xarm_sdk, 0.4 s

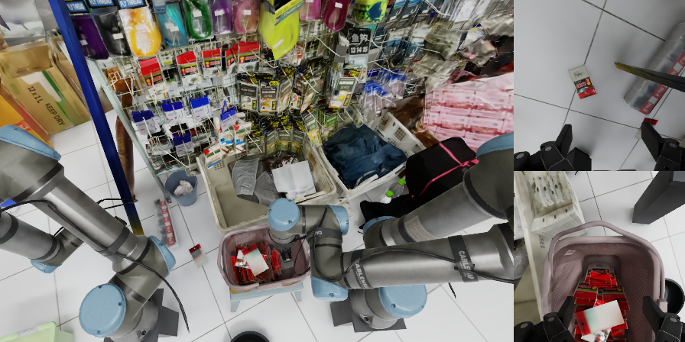R 173 -103 470, 1 -11 -99, -99 -13 0, 88. L 317 577 236, -8 -17 -98, 73 -68 6, 88. Camera -102 4 1380, 54 -3 -84, -6 -100 0
right.set_servo_cartesian([173.2, -103.3, 470.3, -180.0, -6.4, -82.6])
right.set_gripper_position(850)
left.set_servo_cartesian([316.8, 576.6, 236.0, 176.4, 10.5, 46.0])
left.set_gripper_position(850)

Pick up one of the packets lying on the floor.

right.set_servo_cartesian([173.3, -103.5, 470.1, -179.6, -6.4, -82.6])
left.set_servo_cartesian([288.1, 597.3, 106.1, 179.4, 3.8, 59.4])
